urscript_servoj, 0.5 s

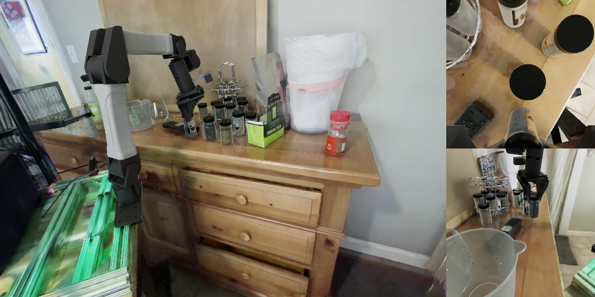R joints 41 99 93 -76 13 54, 243 208 100, 24 -8 -97, -24 -97 2, 42. Camera 138 -588 360, 25 85 -46, 94 -33 -9
servoj([0.7153, 1.7293, 1.6278, -1.3337, 0.2221, 0.9441])
rq_move(112)

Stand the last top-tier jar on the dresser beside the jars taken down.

servoj([0.7122, 1.7393, 1.6360, -1.3342, 0.2115, 0.9424])
rq_move(157)
